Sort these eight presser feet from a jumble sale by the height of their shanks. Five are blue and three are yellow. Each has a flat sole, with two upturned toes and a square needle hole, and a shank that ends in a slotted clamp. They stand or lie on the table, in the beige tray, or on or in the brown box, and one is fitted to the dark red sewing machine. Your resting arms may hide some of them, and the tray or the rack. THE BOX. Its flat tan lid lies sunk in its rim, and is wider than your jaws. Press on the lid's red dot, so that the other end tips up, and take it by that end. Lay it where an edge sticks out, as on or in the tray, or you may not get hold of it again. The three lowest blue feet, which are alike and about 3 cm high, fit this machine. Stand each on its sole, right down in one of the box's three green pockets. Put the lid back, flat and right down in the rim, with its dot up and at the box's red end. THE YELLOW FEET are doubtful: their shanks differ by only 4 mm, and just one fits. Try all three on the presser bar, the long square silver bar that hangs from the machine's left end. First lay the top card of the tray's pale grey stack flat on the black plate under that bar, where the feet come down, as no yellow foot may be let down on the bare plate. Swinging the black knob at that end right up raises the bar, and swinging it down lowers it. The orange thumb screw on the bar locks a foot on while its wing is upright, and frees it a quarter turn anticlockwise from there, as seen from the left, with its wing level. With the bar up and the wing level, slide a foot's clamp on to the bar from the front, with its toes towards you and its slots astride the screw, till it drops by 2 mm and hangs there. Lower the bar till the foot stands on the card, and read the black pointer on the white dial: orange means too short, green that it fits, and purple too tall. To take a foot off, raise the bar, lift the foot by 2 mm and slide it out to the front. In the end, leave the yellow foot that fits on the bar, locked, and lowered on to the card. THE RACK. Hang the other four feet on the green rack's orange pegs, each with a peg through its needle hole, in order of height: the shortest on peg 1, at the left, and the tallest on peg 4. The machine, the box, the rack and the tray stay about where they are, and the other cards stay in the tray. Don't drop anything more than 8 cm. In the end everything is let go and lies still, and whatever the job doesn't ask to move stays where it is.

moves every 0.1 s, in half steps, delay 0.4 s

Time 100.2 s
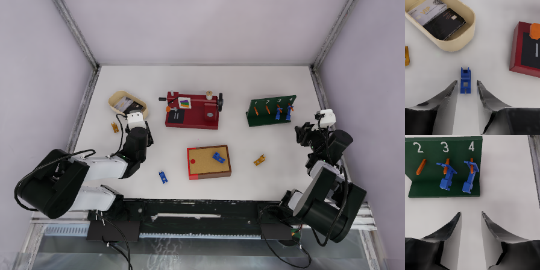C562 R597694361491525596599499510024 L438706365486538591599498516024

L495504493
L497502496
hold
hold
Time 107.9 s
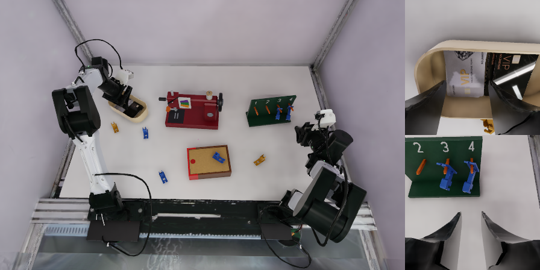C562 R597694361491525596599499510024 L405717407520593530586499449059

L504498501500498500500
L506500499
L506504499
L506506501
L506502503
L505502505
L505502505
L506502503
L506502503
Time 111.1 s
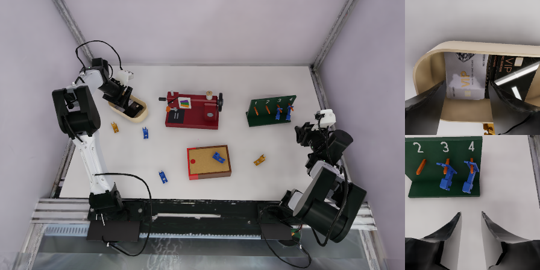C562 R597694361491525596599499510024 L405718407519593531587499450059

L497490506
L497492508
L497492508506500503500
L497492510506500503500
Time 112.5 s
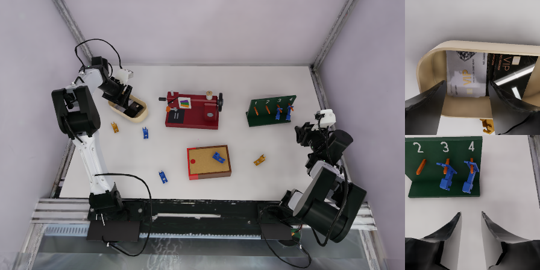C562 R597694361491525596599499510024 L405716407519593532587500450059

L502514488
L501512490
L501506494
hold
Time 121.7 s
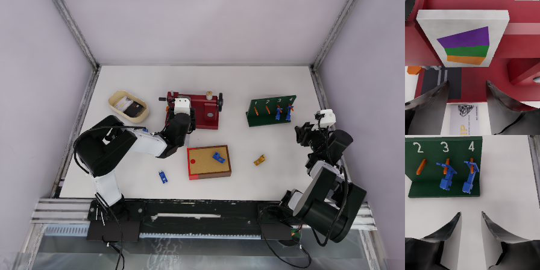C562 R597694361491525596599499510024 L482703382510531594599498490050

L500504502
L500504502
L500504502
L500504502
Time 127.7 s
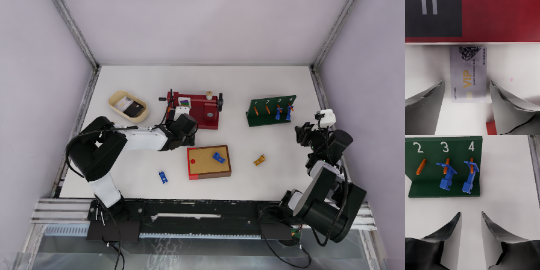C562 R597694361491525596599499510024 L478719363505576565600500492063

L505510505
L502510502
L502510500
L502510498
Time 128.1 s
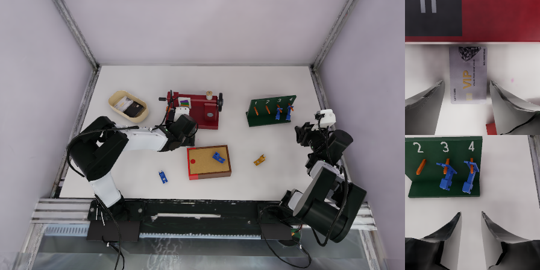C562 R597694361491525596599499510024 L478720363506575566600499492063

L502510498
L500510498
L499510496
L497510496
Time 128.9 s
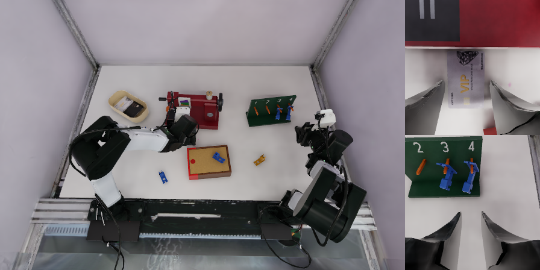C562 R597694361491525596599499510024 L479720365506573568600499493063

L495510491
L497510492496500501495
L495510491496500501495
L495510491496500501495
L495510491494502501495
L495510491494502501495
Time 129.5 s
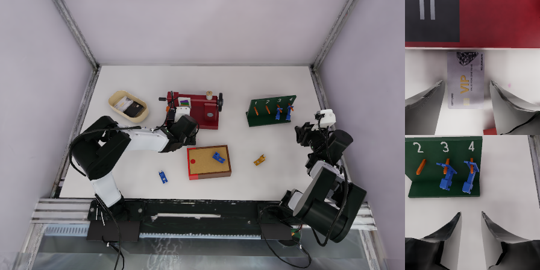C562 R597694361491525596599499510024 L479720365506572569600499493063

L497510490494502501495
L497510490494502501495
L497508490494502501495
L495508491494502503495
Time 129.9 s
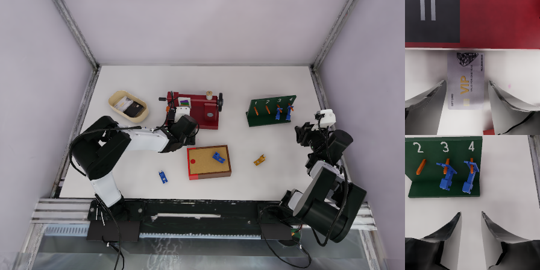C562 R597694361491525596599499510024 L479720365506572569600499493056

L497510490494502503495
L497510490494502503495
L495508489494502503508
L495504491494502501500
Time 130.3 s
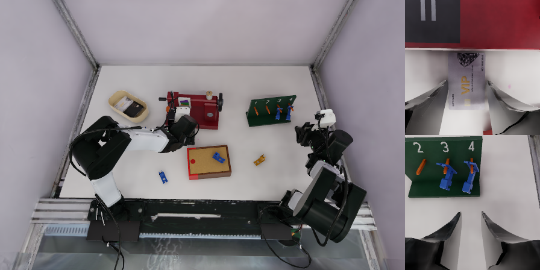C562 R597694361491525596599499510024 L479720365506572569600499493053

L495498491494502501500
L497494490494502501500
L497488490494502501500
L499484490
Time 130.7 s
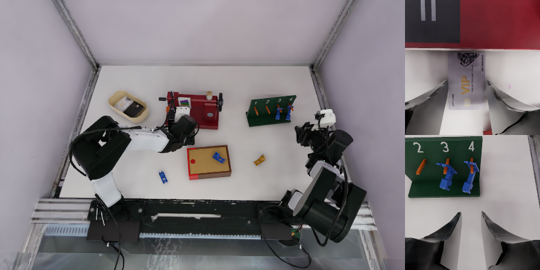C562 R597694361491525596599499510024 L479720365506572569600499493053

L499478492
L499466490502502500500
L499452490506502501500
L499438494514502500500
L500424500523500497500
L505410511531500494500
L509398523540498491500
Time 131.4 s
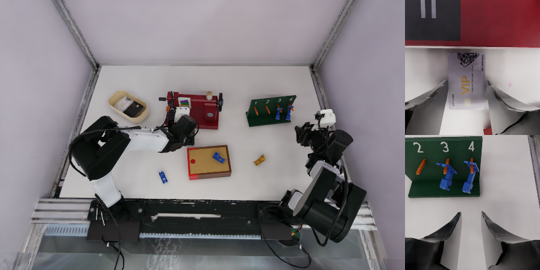C562 R597694361491525596599499510024 L478720363505574568600500493053

L513406526536498491500
L512418532532496490500
L513428536528496490500
L513434536526496489500
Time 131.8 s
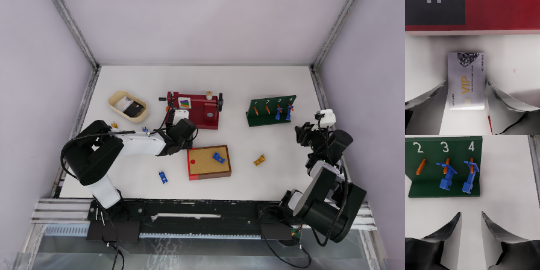C562 R597694361491525596599499510024 L477717359505572569600502491053

L515434536526496489500
L515434536526496489500
L516438532524496489500
L515452524517498490500
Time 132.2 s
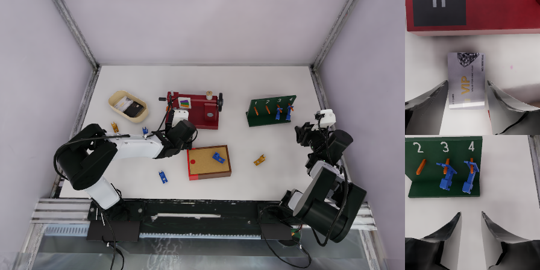C562 R597694361491525596599499510024 L477715359505571571600503490053

L512472516509498493500
L511488510
L509494505
L508496503
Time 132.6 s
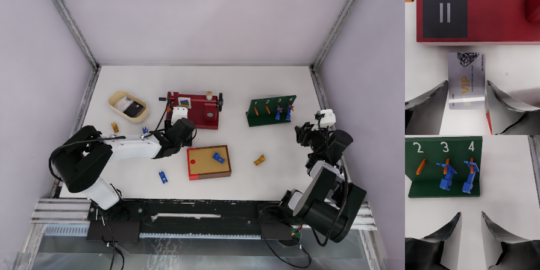C562 R597694361491525596599499510024 L477708362506563577600500492053

L504502501
L501508496
L501508496
L499508496
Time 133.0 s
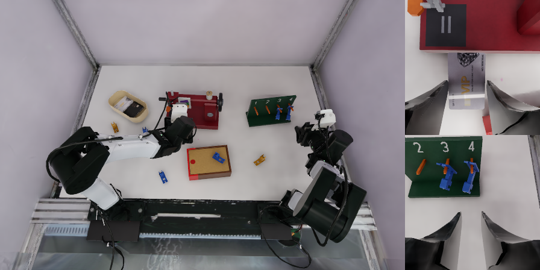C562 R597694361491525596599499510024 L479706364507561579600498493053

L499508496
L499508496
L499508496
L499508496
L500506498
L500506498
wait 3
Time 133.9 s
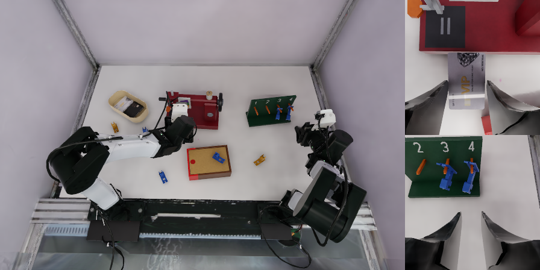C562 R597694361491525596599499510024 L478706363506562579600499493053

hold
L503496510512500500500
L505490521524500499500
L507486537541500497500
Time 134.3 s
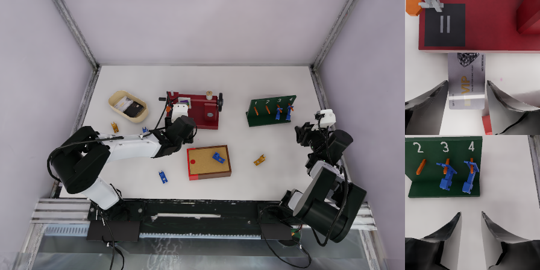C562 R597694361491525596599499510024 L479707363506562578600499492053

L500484544551500499500
L492484557555496499500
L492474572557496498500
L497466580555494495500
L495466582551494495500
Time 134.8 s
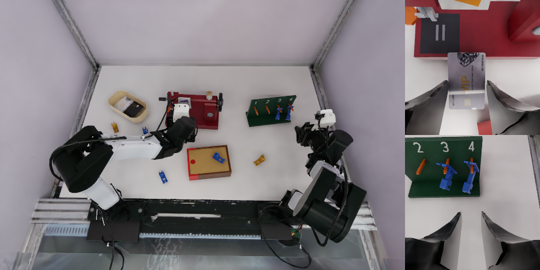C562 R597694361491525596599499510024 L481706366509553584600498491053

L488468577543494496500
L484470571539494495500
L489472553531496496500
L495474538525496495500
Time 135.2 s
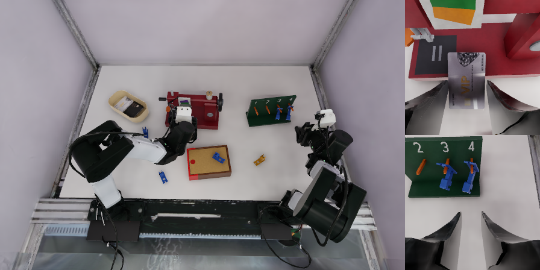C562 R597694361491525596599499510024 L483708375511535593599500489053

L495482525517498496500
L492492517512496498500
L490500515508496497500
L488506513506496499500
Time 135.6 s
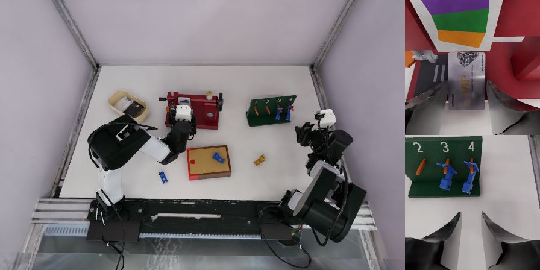C562 R597694361491525596599499510024 L482708382510524597599501490053

L487512510506496499500
L487516508
L475512509
L462506509
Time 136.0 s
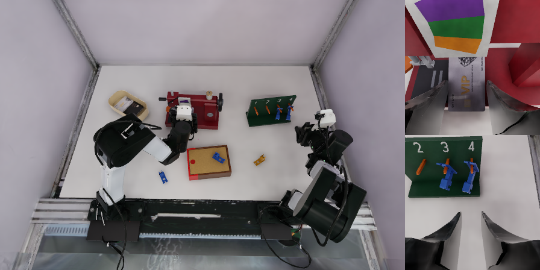C562 R597694361491525596599499510024 L483709383510520597600500490053

L448502511
L442502508
L451502501
L460500499
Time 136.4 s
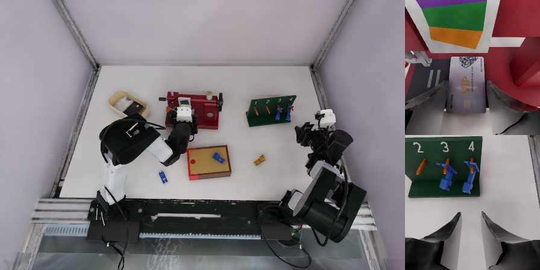C562 R597694361491525596599499510024 L483710384510519598600498491053

L464498495
L462498495
L458498496
L462498497
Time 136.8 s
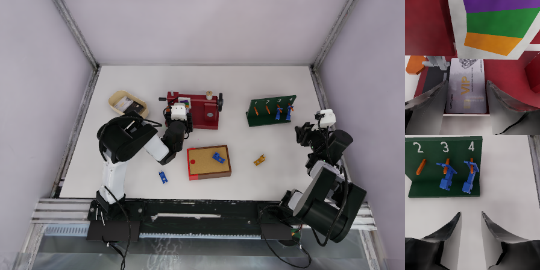C562 R597694361491525596599499510024 L477711386508518598600498492053

L462502495
L462504495499500506500
L465504493499500506500
L469504494499498506500
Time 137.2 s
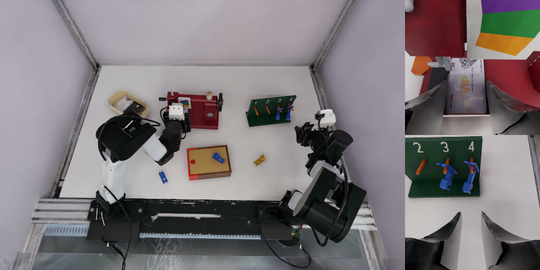C562 R597694361491525596599499510024 L475711387509518598600497491053

L473504492497498506500
L475504493497498506500
L475504493497498506500
L475504493497498506500
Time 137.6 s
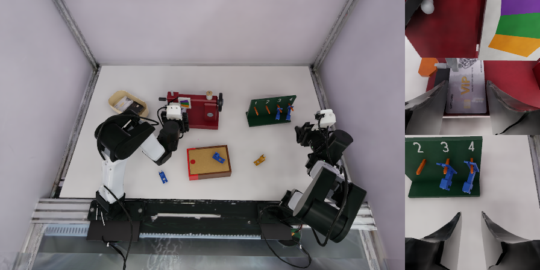C562 R597694361491525596599499510024 L474711387510517598600497491053

L477504493497498506500
L485504494
L494504497
L498504498
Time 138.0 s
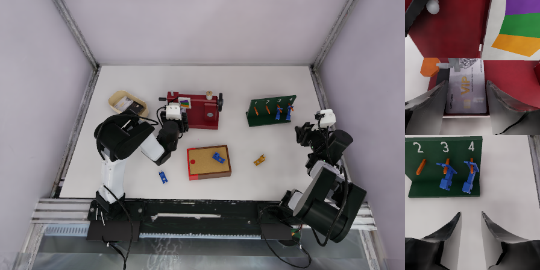C562 R597694361491525596599499510024 L472711387510517598600497491053

hold
hold
L500502498500500502514
L500502498500500502510
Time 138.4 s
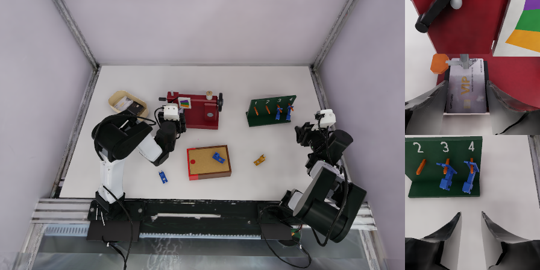C562 R597694361491525596599499510024 L471711386509518598600499491053

L500502500500500502508
hold
hold
hold
L504488488
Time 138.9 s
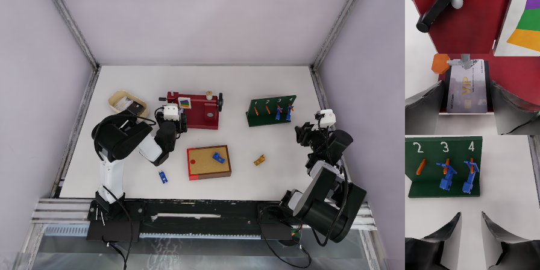C562 R597694361491525596599499510024 L470711386508518598600499492064

L507474477498502500500
L504458452494502501500
L503442436492502499500
L506436438493500495500
L503444446493498493500
L500472468495494493500
L499498480495494495500
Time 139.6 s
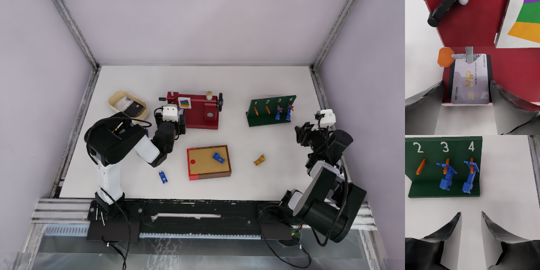C562 R597694361491525596599499510024 L469708380509523597599503490064

L501506492497494496500
L504500499501496494500
L506492501503496490500
L510488501506496489500
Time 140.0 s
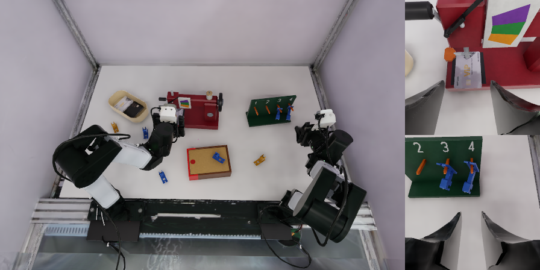C562 R597694361491525596599499510024 L469701374510525596599503489064

L510488503505496491500
L508488503505498493500
L505490505505498493500
L503492506503500494500
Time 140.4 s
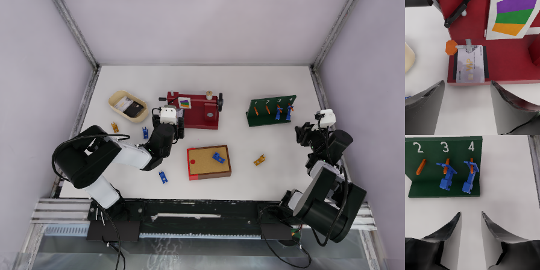C562 R597694361491525596599499510024 L469702373509527596599503490064

L503494504
hold
L504498501
hold
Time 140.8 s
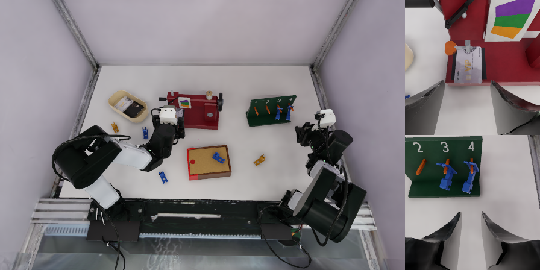C562 R597694361491525596599499510024 L469701373508525596600500492064

L521484493500506502500
L538468485500512502500
L562460474498518502491
L577452468500522500491
L579456464498524502493
L578474460496524503492
L578484460493524505493
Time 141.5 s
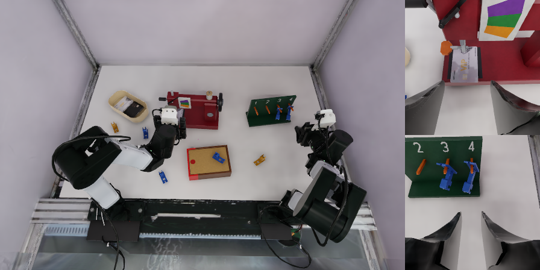C562 R597694361491525596599499510024 L474699371512526596599500487062

L580484460495526505495
L584488459496526503493
L586494459495528505493
L586502459493528507495
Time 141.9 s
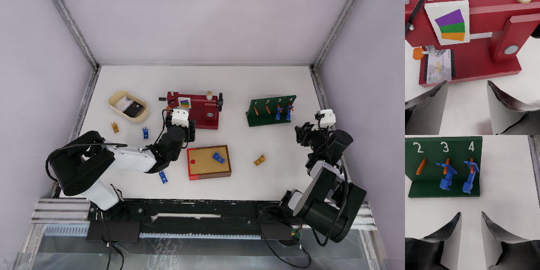C562 R597694361491525596599499510024 L486695366525526593597500475049

L587510457493528507493
L587510457495528507493
L587512457495528507495
L587512457495530507494
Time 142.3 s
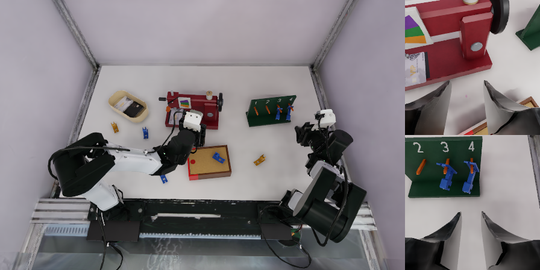C562 R597694361491525596599499510024 L500692359537526589592499462043

L588510457495530507494
L587510457497530508495
L589514455497530508500
L587518455497530508500
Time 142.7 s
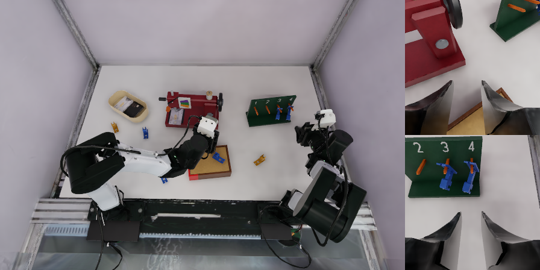C562 R597694361491525596599499510024 L513694353548529583587499450036

L585518455497530508500
L587520455499532508500
L587522455499532508500
L587522455499532508500
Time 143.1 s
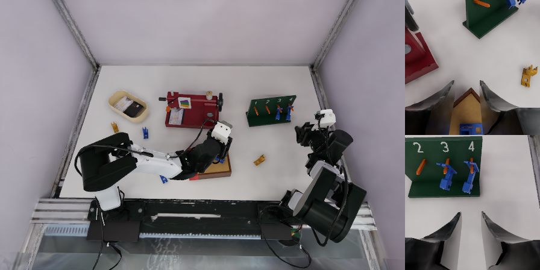C562 R597694361491525596599499510024 L526696347558530575579498439032

L581526456499530508500
L572528461499528508500
L561528466501524506500
L550526470501522506500
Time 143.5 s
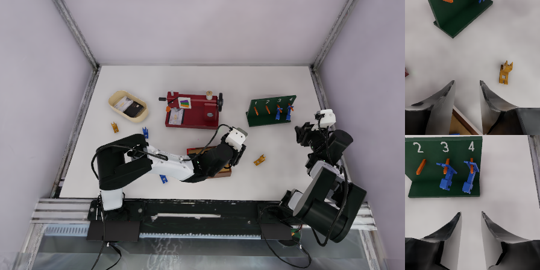C562 R597694361491525596599499510024 L539699341567532567571498430032

L542516475501518504500
L537508481502516502500
L532504486504514501500
L528504488504512501500
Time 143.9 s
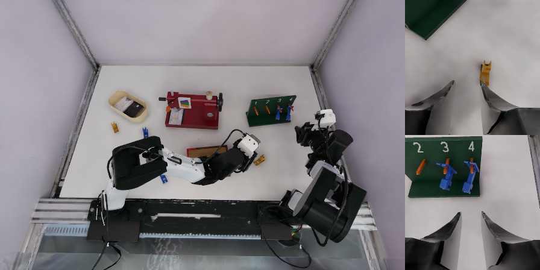C562 R597694361491525596599499510024 L548705336573535559563498423032

L524506489504510501500
L526502487504510501500
L528498490504510499500
L530496490504510499500
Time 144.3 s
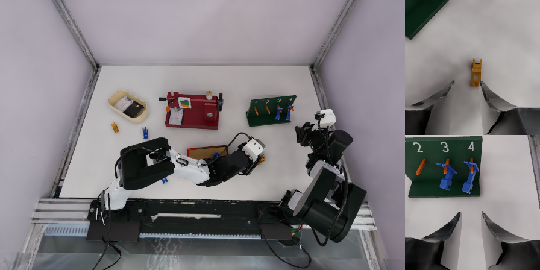C562 R597694361491525596599499510024 L551708334575536555560498420032

L523492491504508499500
L519490494504508499500
L515486494504506497500
L515486496504506497500
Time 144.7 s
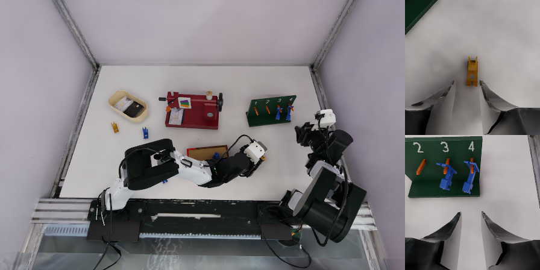C562 R597694361491525596599499510024 L553710333576537554558499419032

L515486496504506497500
L513488496504506499500
L510490497
L508492497
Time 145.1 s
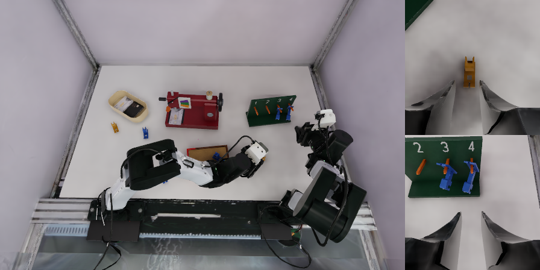C562 R597694361491525596600499510024 L554711333576537553557499418032

L504496499
hold
hold
hold
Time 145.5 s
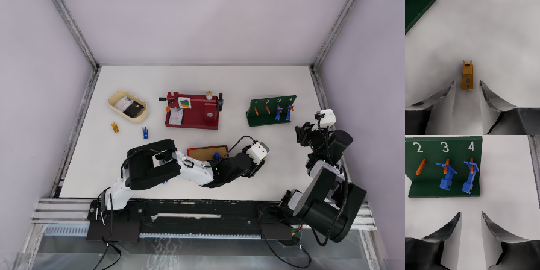C562 R597694361491525596600499510024 L555709332578535552556499417032

hold
L507508509
L510514515500498498500
L513520522
L506514515
L506510515
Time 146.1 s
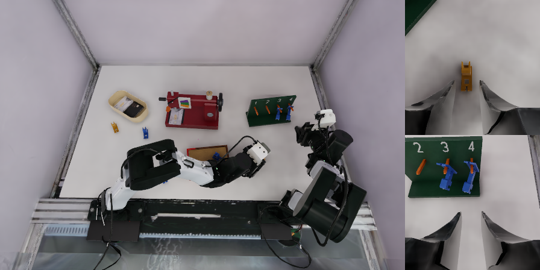C562 R597694361491525596600499510024 L556709332578535551555500416032

L506504517
L509502519
L505510521
L503512521
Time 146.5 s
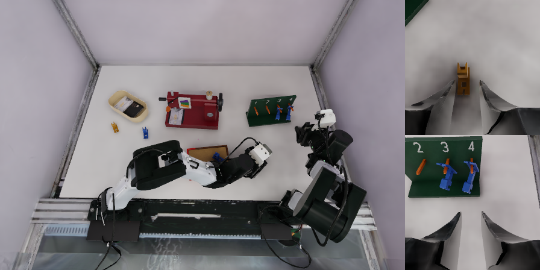C562 R597694361491525596600499510024 L558713332578536551554500416032

L503512523
L499506522
L497500522
L495496522
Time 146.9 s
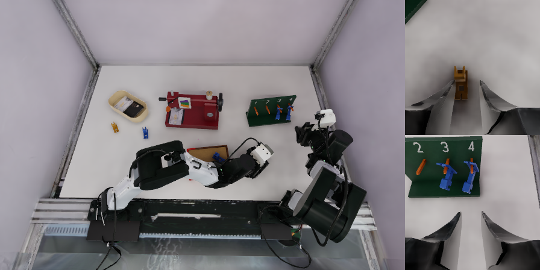C562 R597694361491525596600499510024 L560714333579535550554500416032

L495496520
L495496520
L493496519
L494496517
